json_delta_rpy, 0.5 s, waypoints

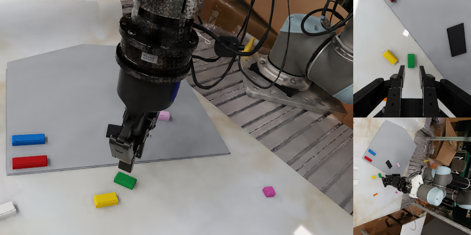R 569 53 59, 0 1 -100, -88 -47 0, 29. Camera 833 290 427, -65 -45 -61, -70 67 25

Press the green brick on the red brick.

{"arm": {"position": {"x": 1.1, "y": 0.8, "z": -41.8}, "rotation": {"roll": 0.0, "pitch": -0.1, "yaw": 0.0}, "grip": 0.32}}
